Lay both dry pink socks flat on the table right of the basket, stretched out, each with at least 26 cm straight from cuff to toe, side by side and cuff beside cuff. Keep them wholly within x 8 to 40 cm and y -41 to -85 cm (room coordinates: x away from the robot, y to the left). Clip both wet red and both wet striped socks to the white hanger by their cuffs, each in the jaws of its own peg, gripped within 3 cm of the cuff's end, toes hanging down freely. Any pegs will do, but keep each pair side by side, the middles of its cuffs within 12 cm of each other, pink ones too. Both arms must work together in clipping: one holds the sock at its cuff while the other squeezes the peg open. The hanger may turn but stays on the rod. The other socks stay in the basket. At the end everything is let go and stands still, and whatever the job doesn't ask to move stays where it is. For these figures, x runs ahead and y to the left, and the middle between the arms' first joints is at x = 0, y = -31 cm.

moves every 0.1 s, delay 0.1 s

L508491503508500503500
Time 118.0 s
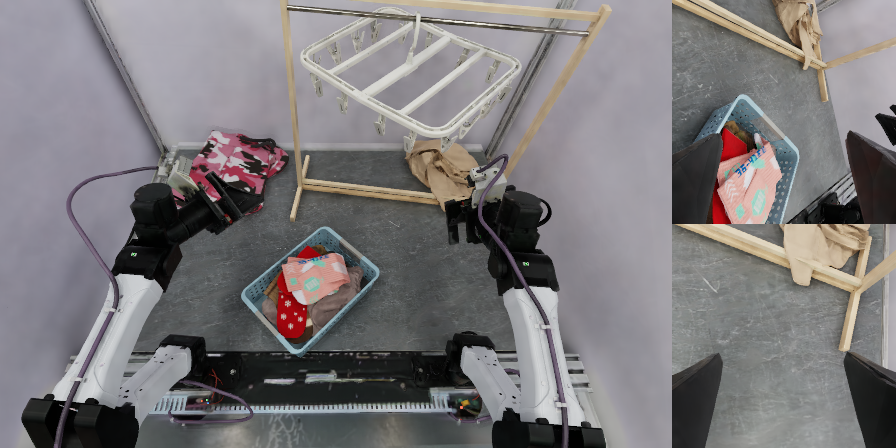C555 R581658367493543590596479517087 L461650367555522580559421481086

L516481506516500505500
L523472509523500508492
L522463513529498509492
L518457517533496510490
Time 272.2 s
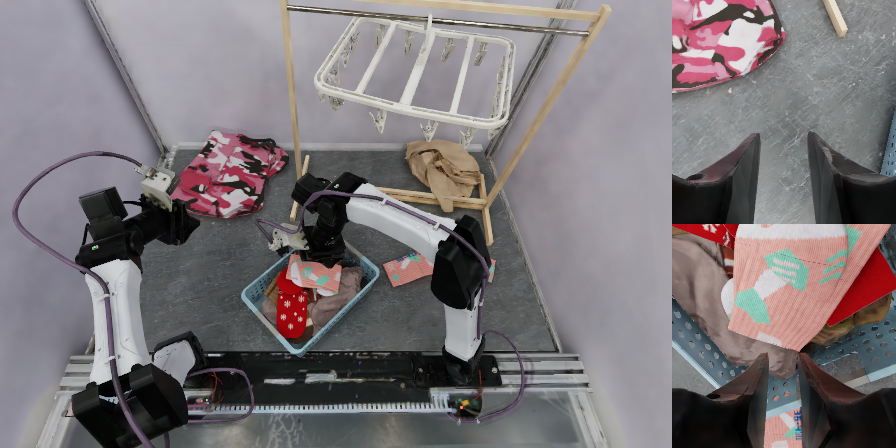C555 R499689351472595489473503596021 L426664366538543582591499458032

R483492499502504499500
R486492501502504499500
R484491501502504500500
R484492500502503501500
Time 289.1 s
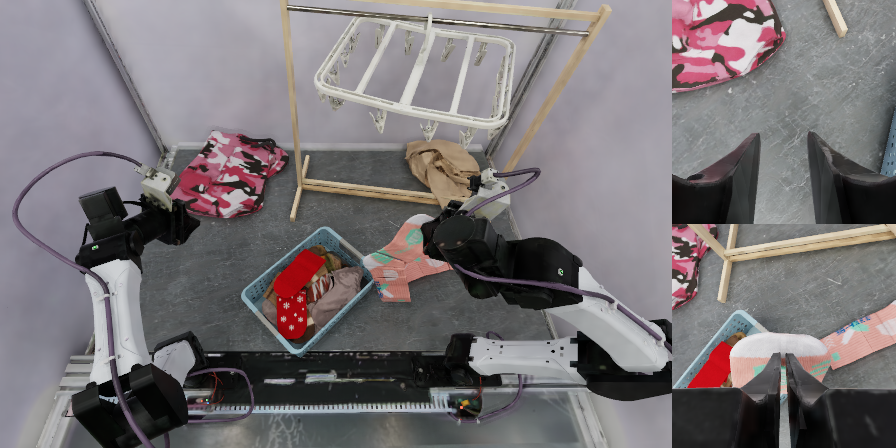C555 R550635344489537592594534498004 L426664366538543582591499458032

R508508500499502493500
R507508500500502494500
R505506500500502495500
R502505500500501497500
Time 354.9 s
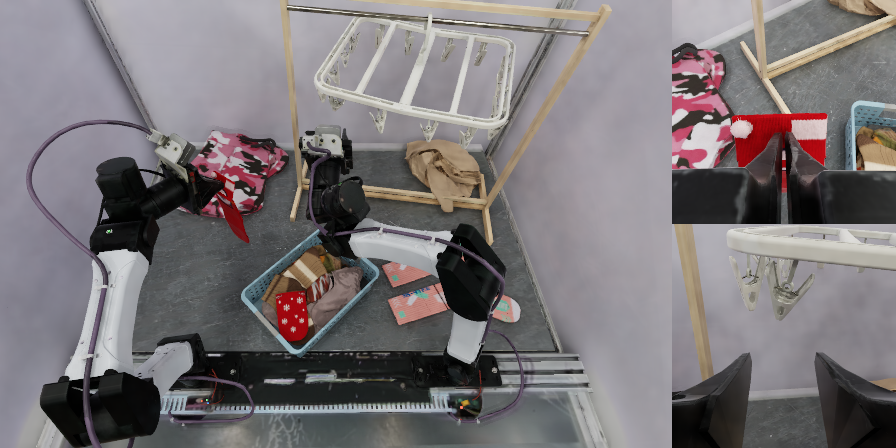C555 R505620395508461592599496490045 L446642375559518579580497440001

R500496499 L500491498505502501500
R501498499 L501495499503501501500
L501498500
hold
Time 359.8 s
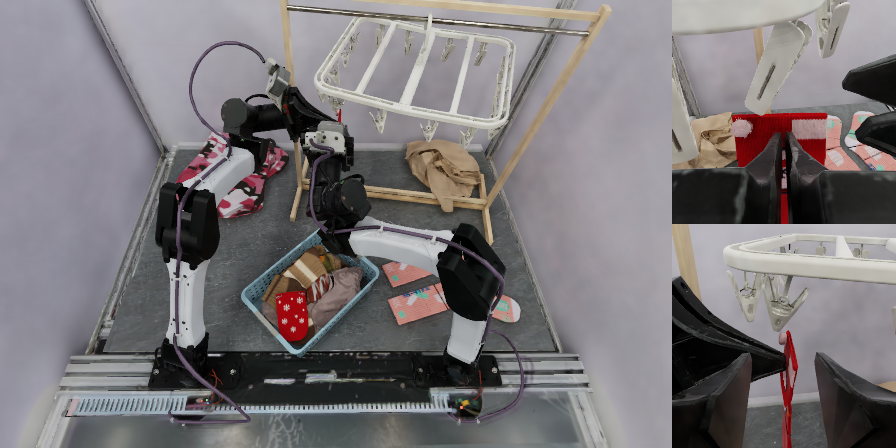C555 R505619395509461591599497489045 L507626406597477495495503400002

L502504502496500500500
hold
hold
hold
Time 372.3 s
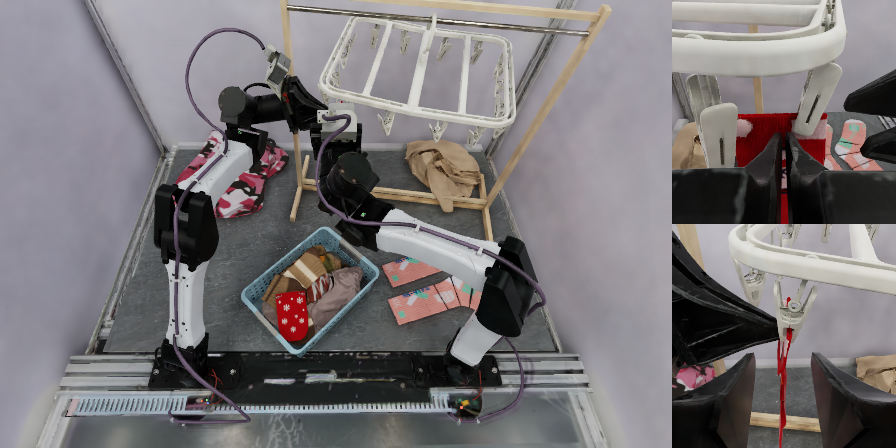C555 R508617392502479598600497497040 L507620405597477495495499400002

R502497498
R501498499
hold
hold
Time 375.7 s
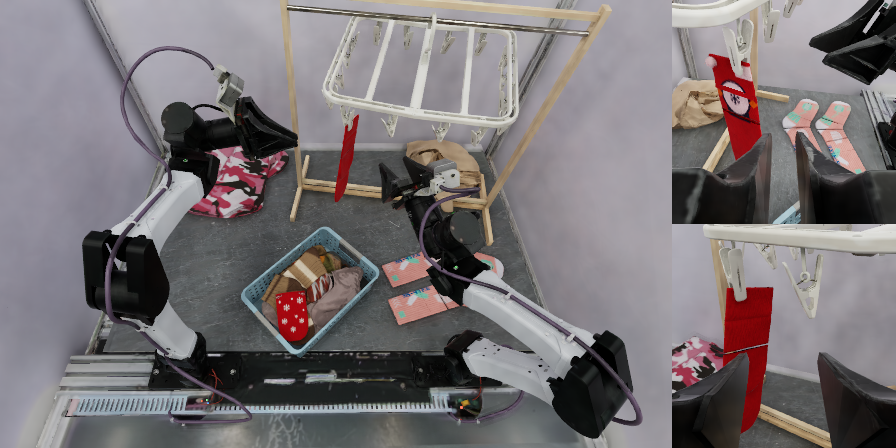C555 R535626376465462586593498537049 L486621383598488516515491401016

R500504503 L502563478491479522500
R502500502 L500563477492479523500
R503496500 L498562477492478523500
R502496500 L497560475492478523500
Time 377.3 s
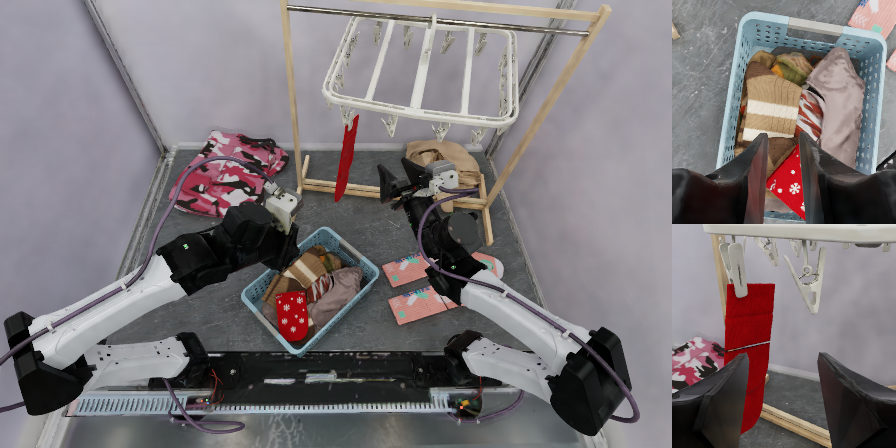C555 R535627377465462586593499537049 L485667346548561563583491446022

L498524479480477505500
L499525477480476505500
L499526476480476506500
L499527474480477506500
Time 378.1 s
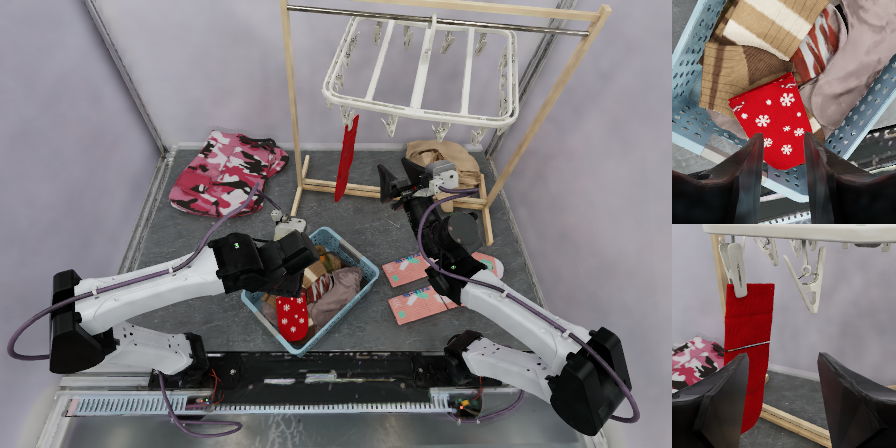C555 R535627377466462586593499537049 L484683332514586549599493486028

L500518478484483505500
L502512482487488503500
L502510483488491502500
L503509484489492501500
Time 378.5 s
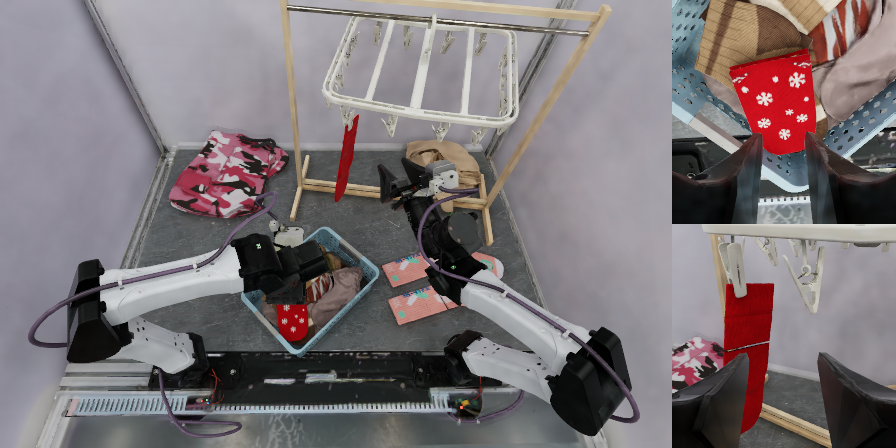C555 R535627377466462586593499537049 L483687329503590543600496501029

L504509484489493502500
L504510484489494502500
L504510484489494503500
L504509485489494502500
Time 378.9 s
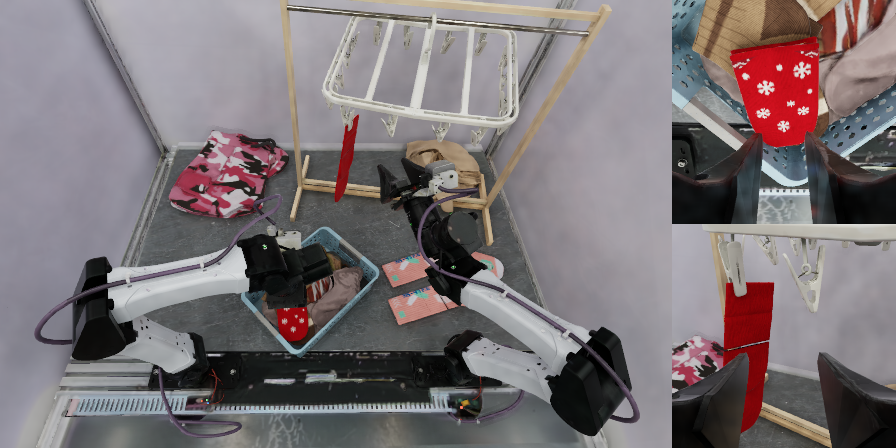C555 R535627377466462586593499537049 L483689326500593538600498507029

L504508485490495503500
L504506487491497502500
L504504489493498502500
L503503491493499501500
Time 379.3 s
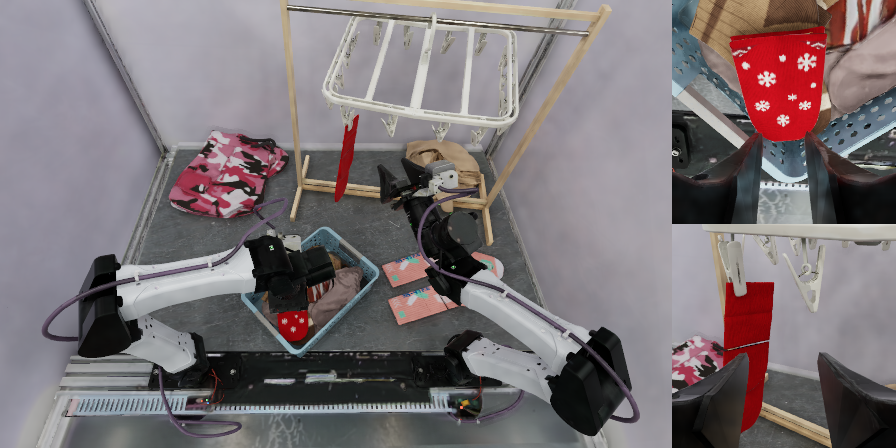C555 R535627377466462586593499537049 L483690325497594534599499511029

L503502492494499501500
L503502492494500501500
L503502492494500502500
L502502494495500502500
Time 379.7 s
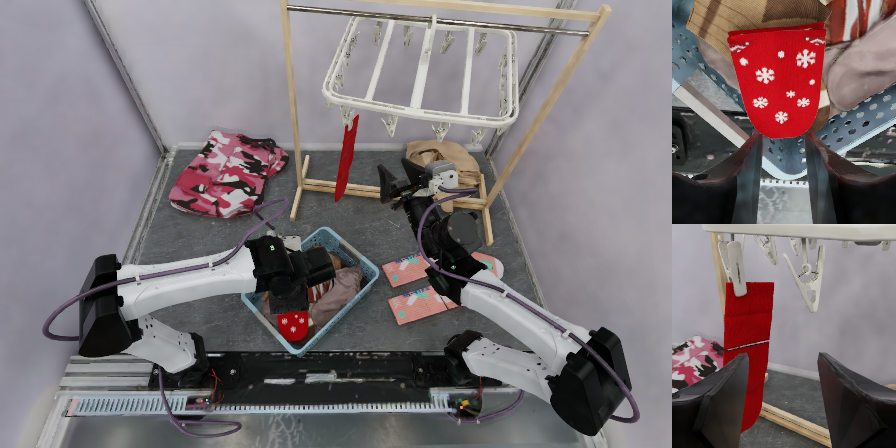C555 R535627377466462586593499537049 L483691324497595532599499512029

L501502495497500501500
L500501497
L499500498
hold
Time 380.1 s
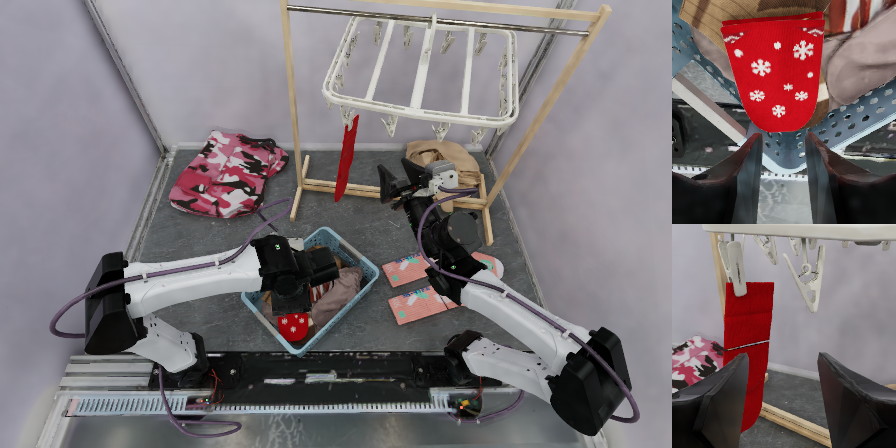C555 R535627377466462586593499537049 L484691323496595530599500512029

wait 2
L499502501500500500500
L498505500
L497507500499500500500
L496510500
L495512500
L496512500498501500500
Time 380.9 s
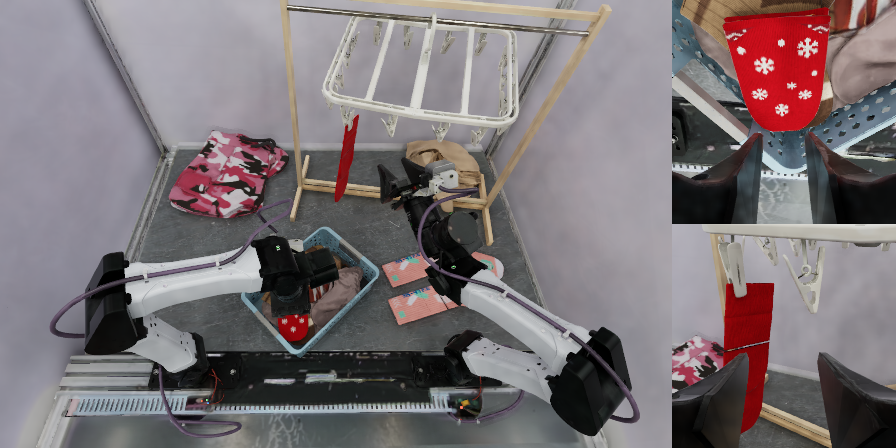C555 R535627377466462586593499537049 L483693322495596528599502512029

L497512501498501499495
L497512502498501499495
L497512503499501499495
L497512503
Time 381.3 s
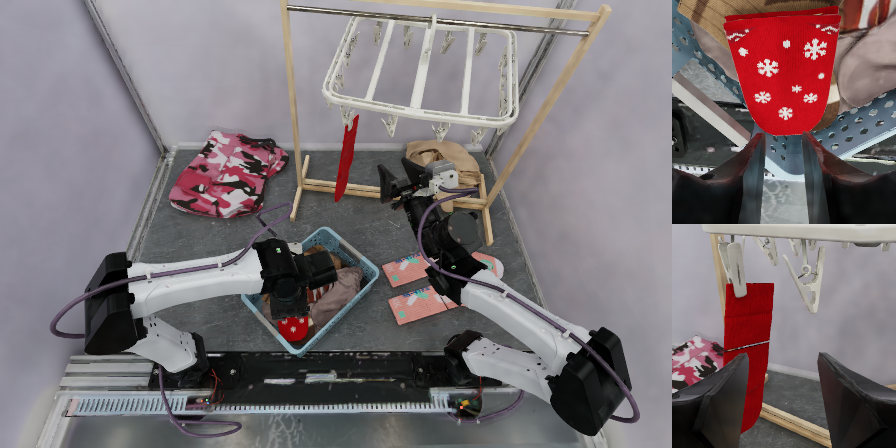C555 R535627377466462586593499537049 L483695322495596526599502513024

L497512503499501499500
L497511503
L497511503499501499495
L497512502499502499495
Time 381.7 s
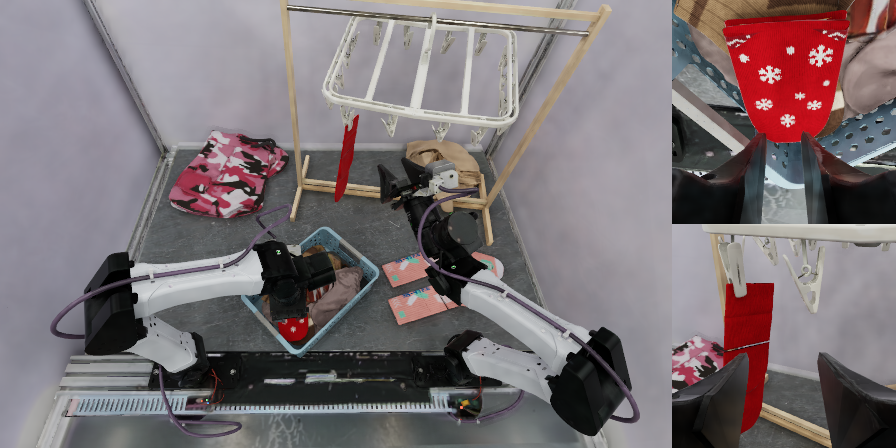C555 R535627377466462586593499537049 L482698322495597526599502513023

L497512502
L497512503
L498512503
L498511503
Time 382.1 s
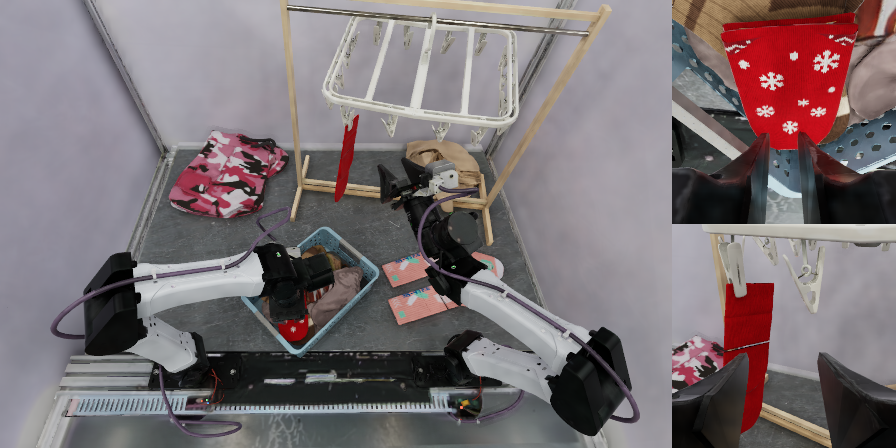C555 R535627377466462586593499537049 L482700322495597525599502513019

L498512503
L498512503
L498512503
L498513503
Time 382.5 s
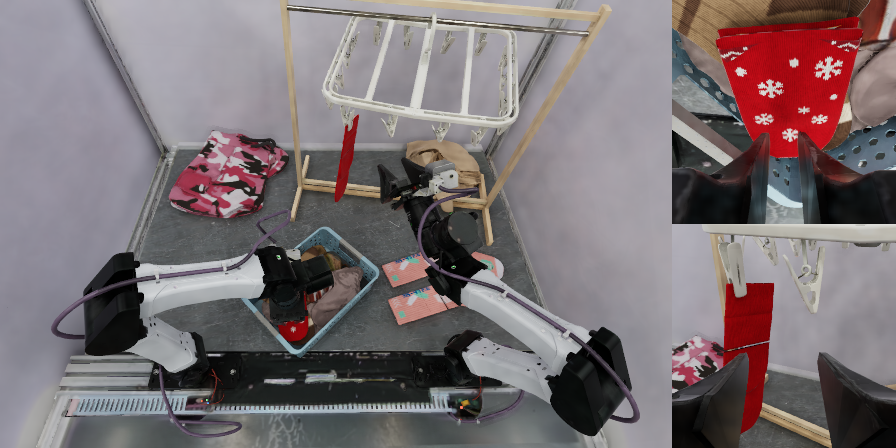C555 R535627377466462586593499537049 L482703322496597525599501513019

L498513503
L498514503
L498514503
L498515503
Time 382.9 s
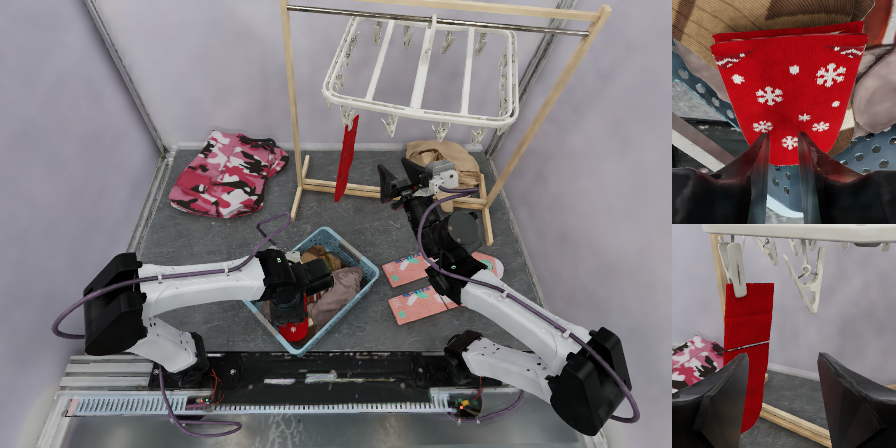C555 R535627377466462586593499537049 L482705322497597525599500512019

L498516503
L500500500500500500500
L500500500
hold
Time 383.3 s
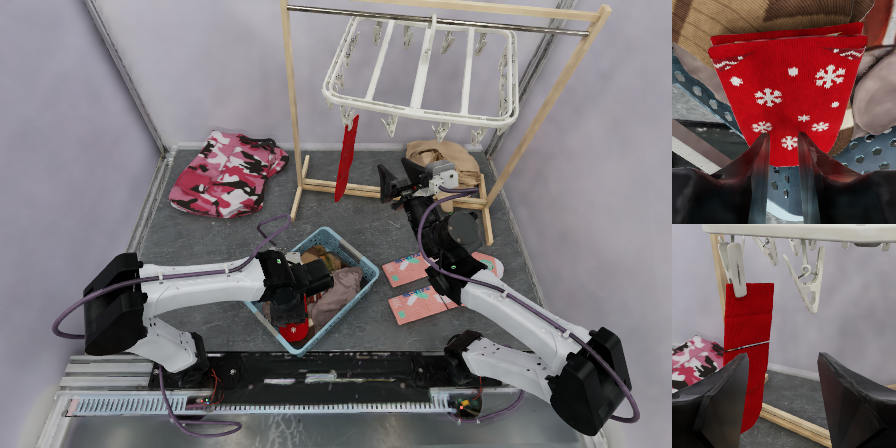C555 R535627377466462586593499537049 L482705322497597525599500512019

hold
L499502501
L498503501
L498504500500500500495
L498504500500500500495
L497504500500500501492
L496504499500500501493
L495504499500500501494
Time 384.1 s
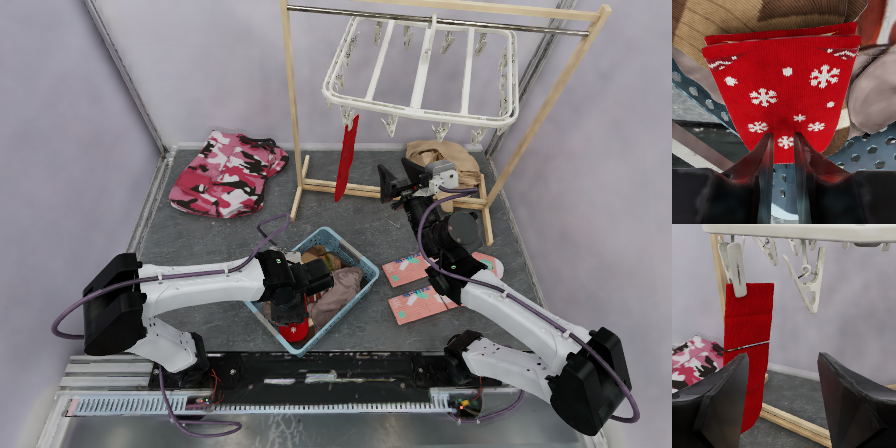C555 R535627377466462586593499537049 L483705322499597525599498512008

L495504499500500502495
L493504499
L493504499500500503500
L492504499499500503500
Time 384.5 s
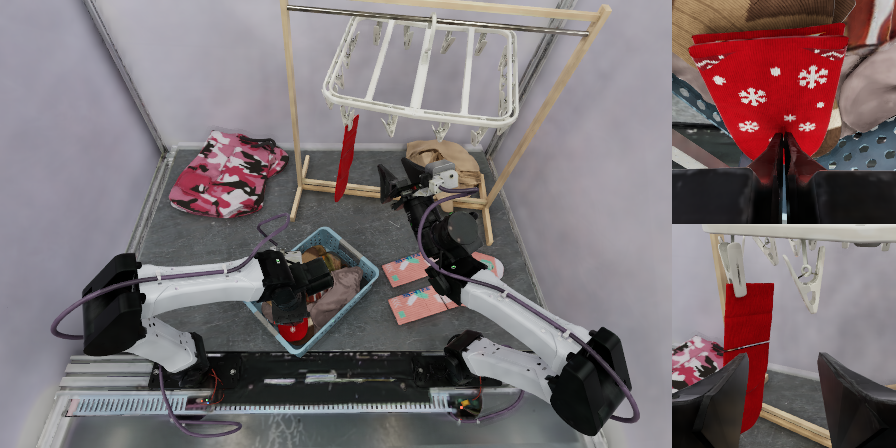C555 R535627377466462586593499537049 L484705322500597526599496512000

L493504499499500503500
L493504498499500503500
L493503498499500503500
L493503498499500504500
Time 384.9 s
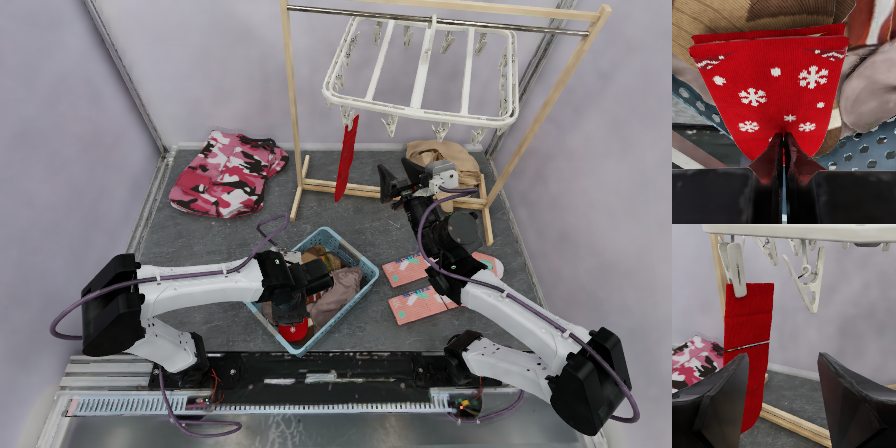C555 R535627377466462586593499537049 L484705322501597526599496512000

L493503498499500504500
L493503498499500504500
L493503498499500504500
L494503498499500504500
L494503499499500503500
L494503499499500503500
L494502499499500503500
L494502499499500503500
L492496500503500504513
L490490501506501506513
L488484502509501507525
L492478505512501505514
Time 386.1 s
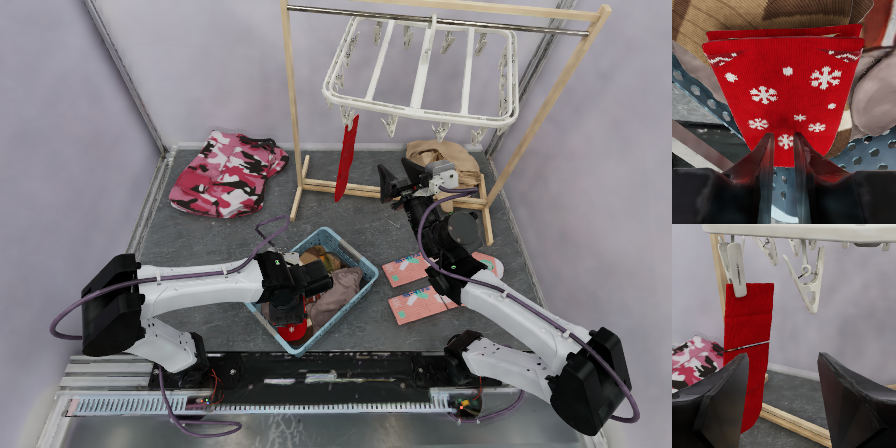C555 R535627377466462586593499537049 L481705322496596527599501512015

L497479506510500502509
L505480508508499497500
L516482510507499492500
L520483509506499490500
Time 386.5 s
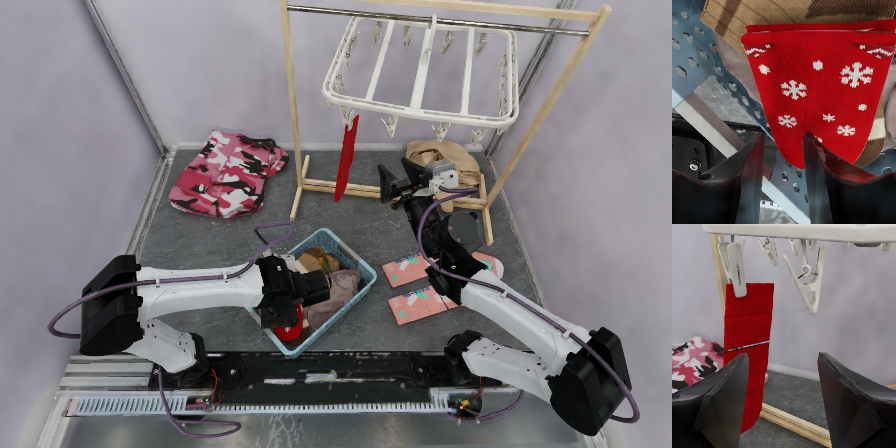C555 R535627377466462586593499537049 L474704321485593532599513511026

L521483508505500489500
L522483508505500489500
L522485508504500489500
L518490506503500491500
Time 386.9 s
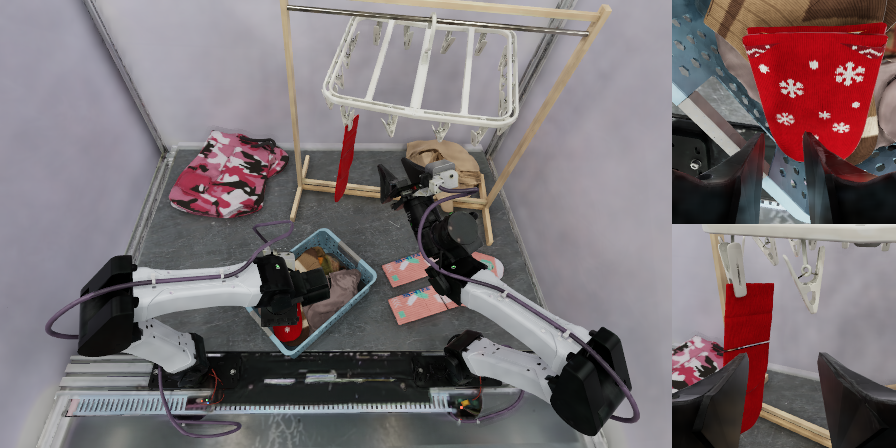C555 R535627377466462586593499537049 L476701322488593535599508511026

L512496504502500494500
L507500502501500496500
L506501502
L504501501
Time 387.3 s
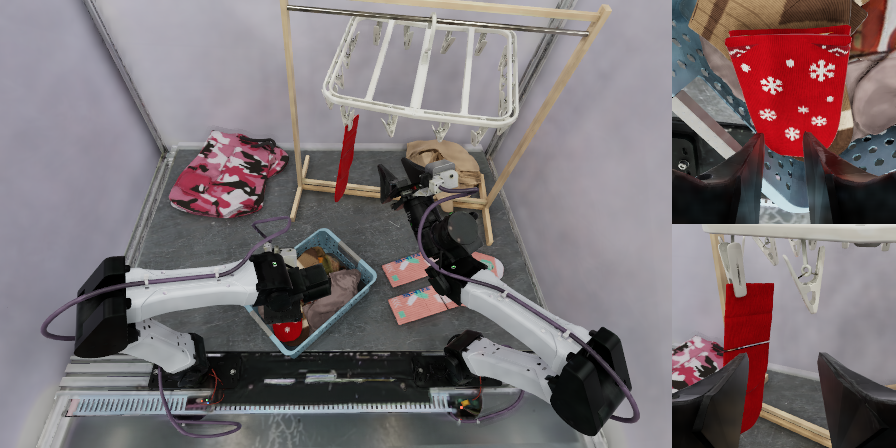C555 R535627377466462586593499537049 L479700323492593536599504511026

hold
hold
L498502499
L498502498
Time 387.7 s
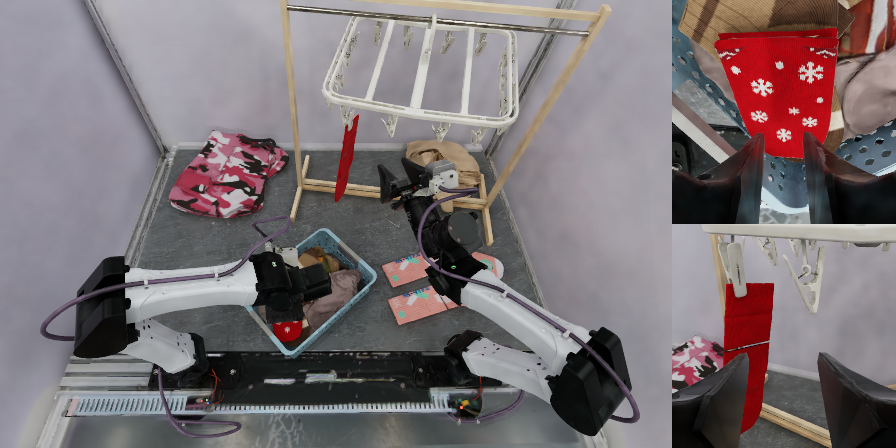C555 R535627377466462586593499537049 L480700323493593537599502512026

L498502498
L497502498
L497502498
L498502498
L497502498
L498502498
L498502499
hold
L500503499
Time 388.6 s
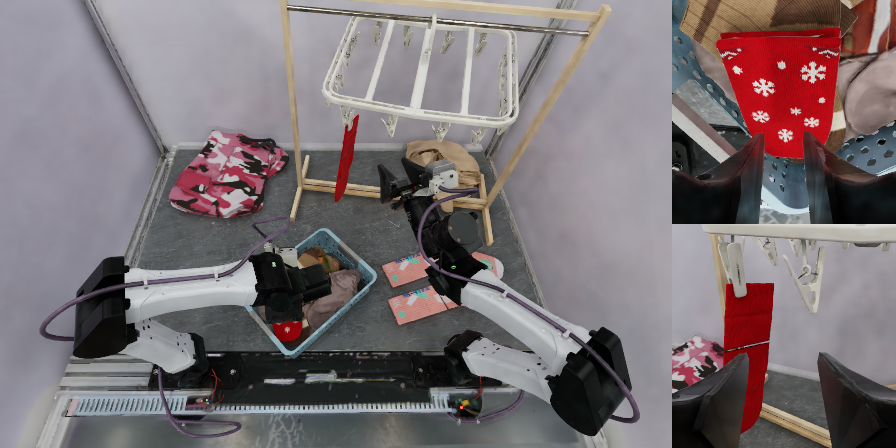C555 R535627377466462586593499537049 L479700323493593536599503511026

L501506499
L502507500
L503509500
L505510501
L505510501
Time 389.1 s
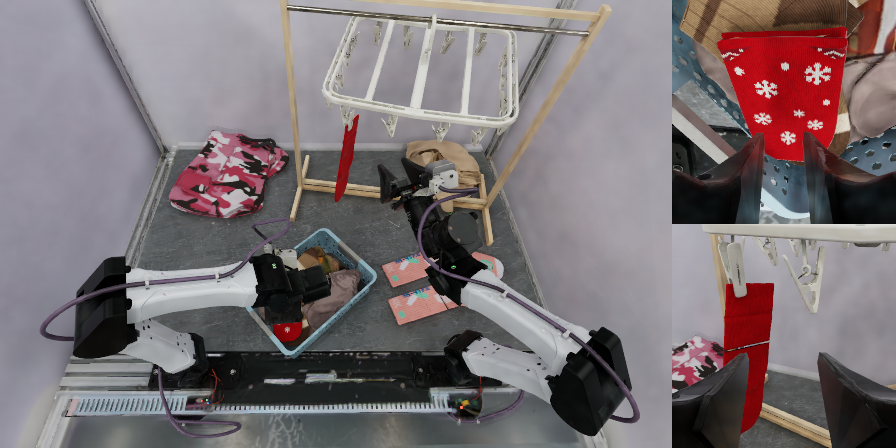C555 R535627377466462586593499537049 L479702323493593536599503511026

L505511501
L505511501
L504510500
L503511500
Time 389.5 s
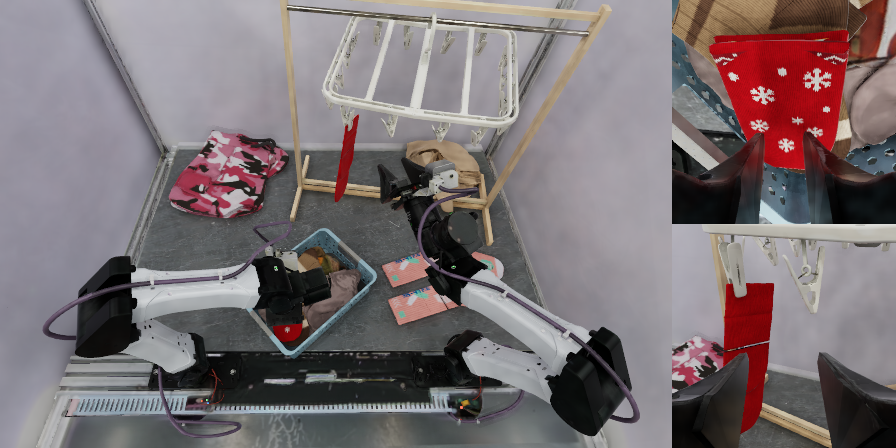C555 R535627377466462586593499537049 L479704323493593536599503511026

L504511501
L504511501
L500500500
L500500500
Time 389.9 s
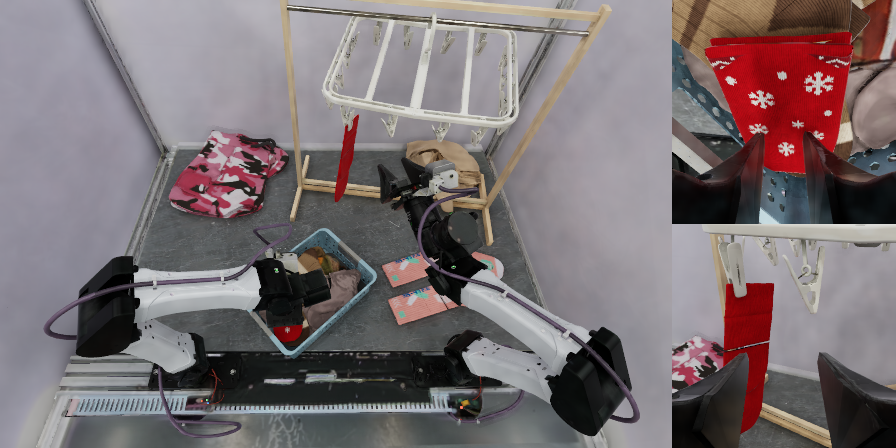C555 R535627377466462586593499537049 L479705323493593536599503512026

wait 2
L499502499
L498504499
L498504499500500500495
L498504499500500500495
L497504499500500501490
L497504499500500502490
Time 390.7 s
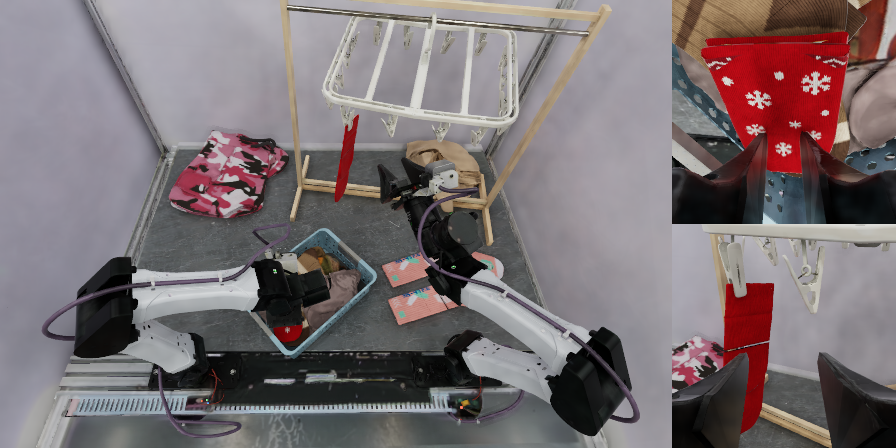C555 R535627377466462586593499537049 L480705323495593537599501511020

L496504499500500502490
L495503499500500502493
L495503499499500503494
L494503499499500503495
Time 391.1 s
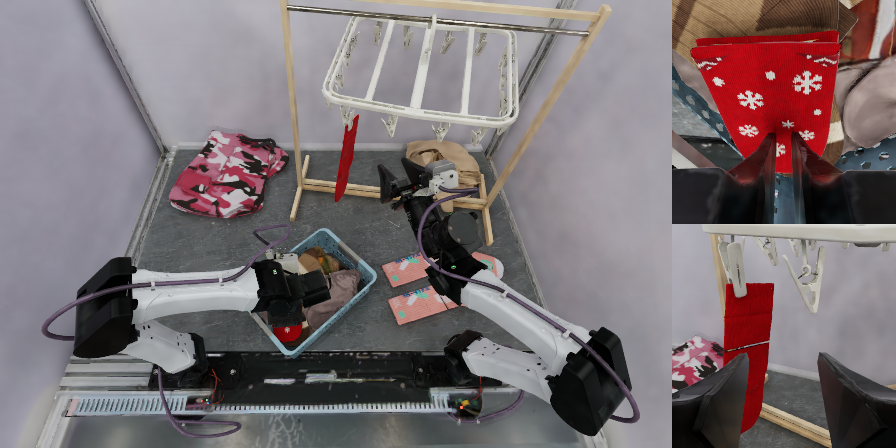C555 R535627377466462586593499537049 L480706323496593537599499512006

L494502499499500503495
L496502499
L496502499
L496502499
L496502499500500502505
L496501499
L496501499
L496501500
L496501499
L496501499
L496501499
L496501500
L496501500
L499501500
L502501501
L503501501
L506501502
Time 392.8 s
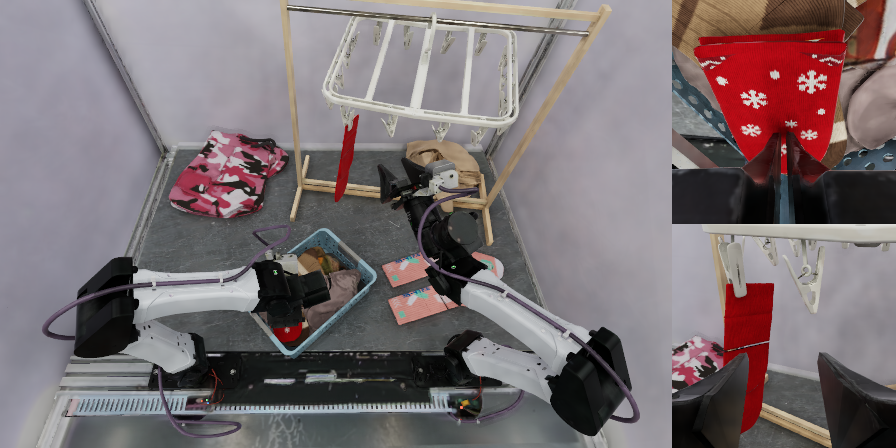C555 R535627377466462586593499537049 L480706323495593536599501512003

L509501502
L510500502
L509500502
L509499502
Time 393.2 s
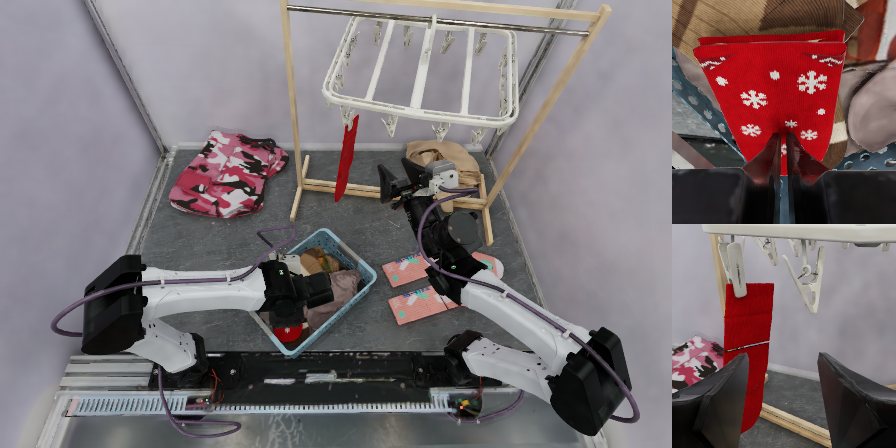C555 R535627377466462586593499537049 L480707323492593536599504512003

L509499502
L509498502
L509498502
L509498502
L509498502
L509498502
L509488503
L509477503501501497500
L509454506501506496500
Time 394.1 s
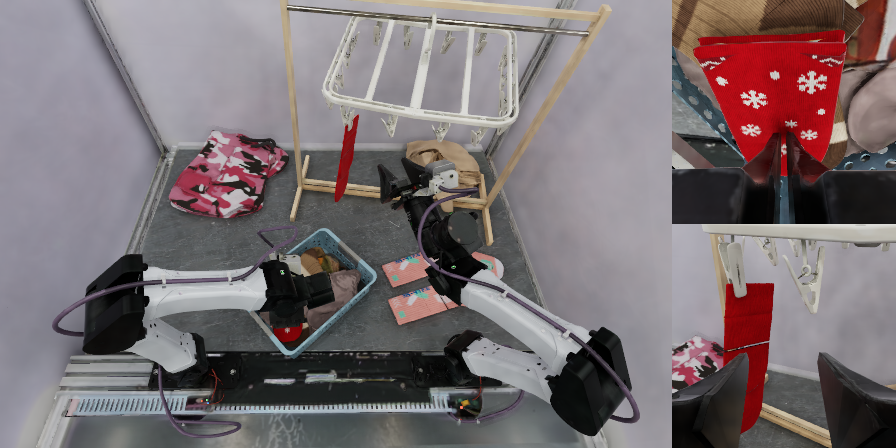C555 R535627377466462586593499537049 L480706323491593536599505512003

L509433509503511494500
L511416513504515492500
L511408515506517489500
L509431513505513491500
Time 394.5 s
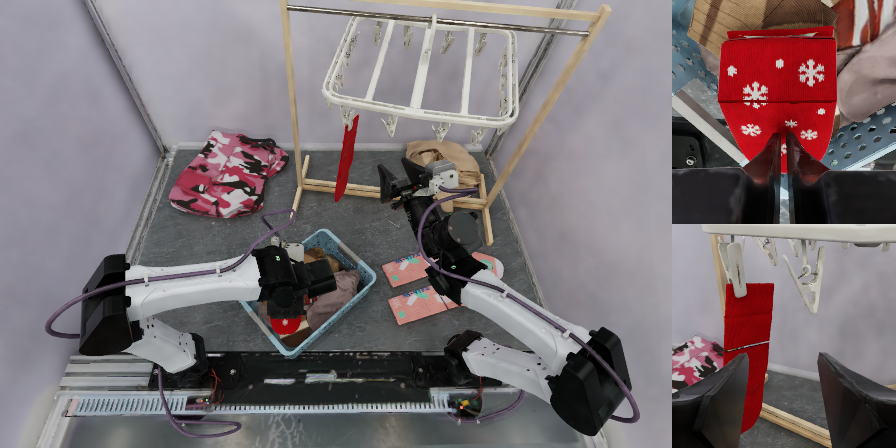C555 R535627377466462586593499537049 L481689325495592538600504502003

L506435515506514492500
L504435518508516493500
L507421527512519491500
L510413532515520489500
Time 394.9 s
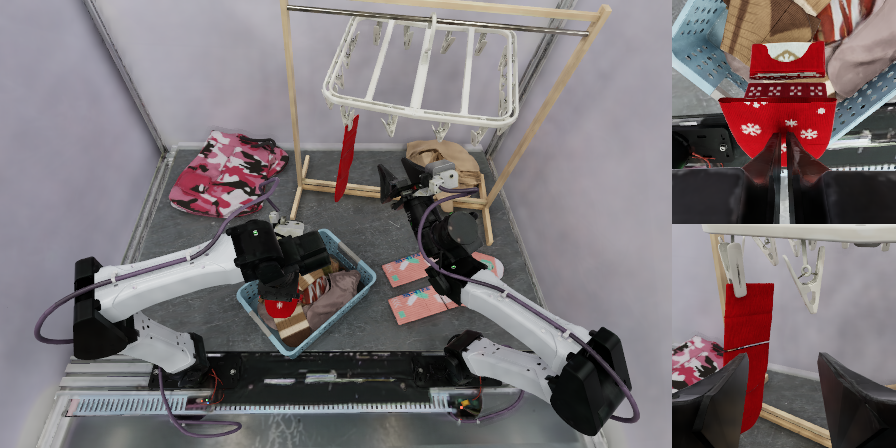C555 R535627377466462586593499537049 L480672328502591541599503489003

L505416537516521490500
L501421541516521492500
L494441545512517494500
L491457544509515494500
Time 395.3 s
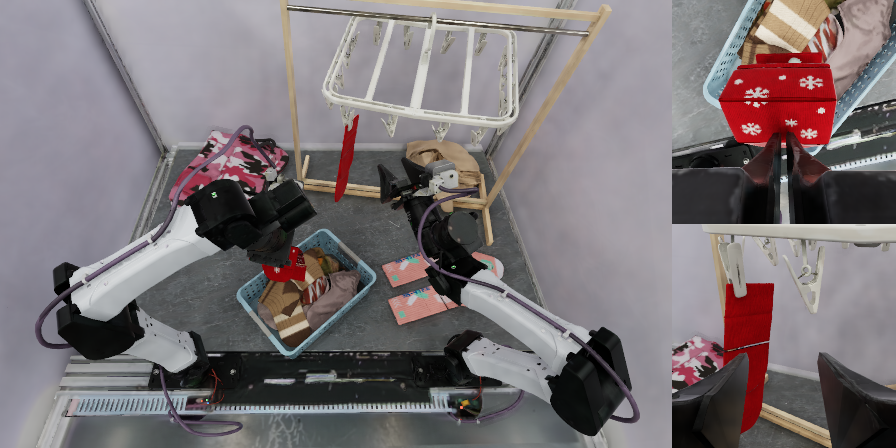C555 R535627377466462586593499537049 L479651340512586550597500475003

L490472543506513494500
L499477531505511493500
L502477534506511491500
L502477538507510490500
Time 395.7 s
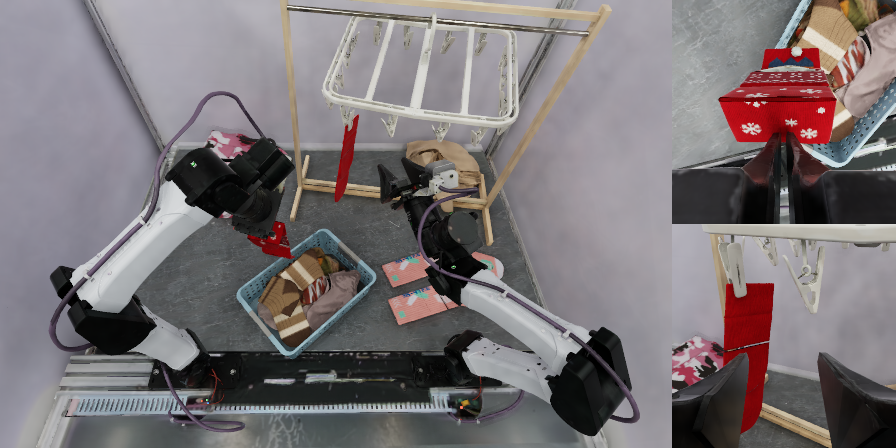C555 R535627377466462586593499537049 L472650349510588547596504471003

L496478546507508489500
L500477541509506489500
L502476542510508489500
L503476545511509489500
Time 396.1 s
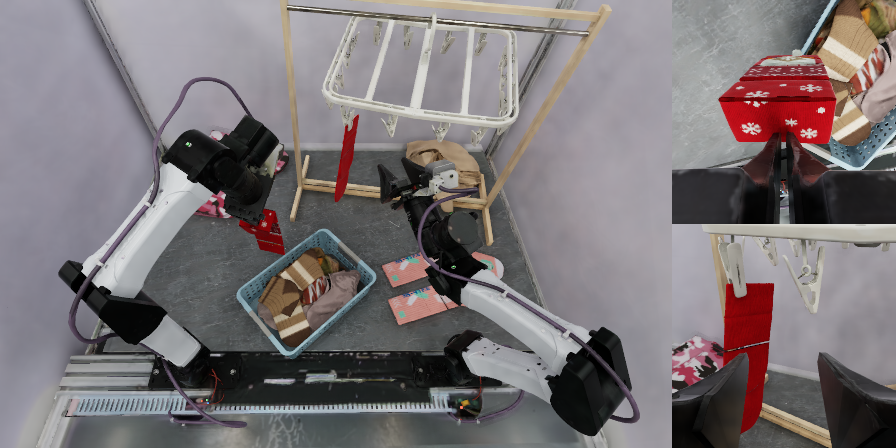C555 R535627377466462586593499537049 L466652358509591541595504470003

L498475552512508489500
L499476547512506490500
L500479546513507490500
L500481547513507490500
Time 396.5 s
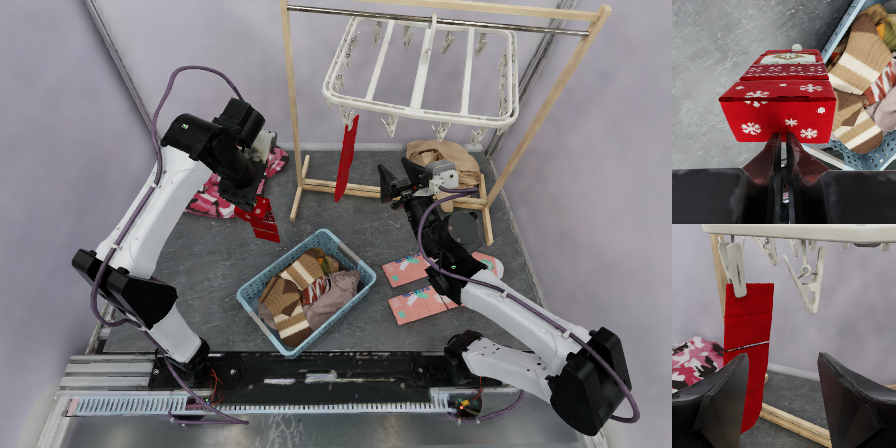C555 R535627377466462586593499537049 L461653367510592538595502469003

L495482553513507491500
L492490557514505492500
L495497555514506492500
L498499549515507492500
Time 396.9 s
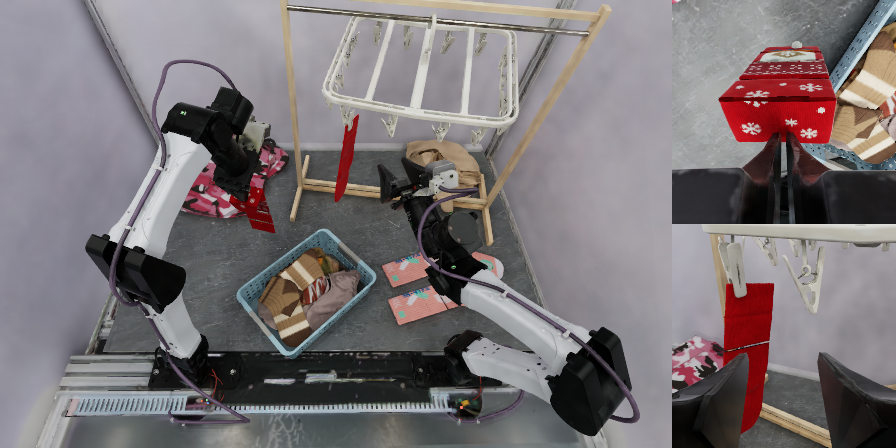C555 R535627377466462586593499537049 L455657378511593536595501469003

L498504547514507492500
L499508548514506493500
L500508547514506493500
L503500542515505493500
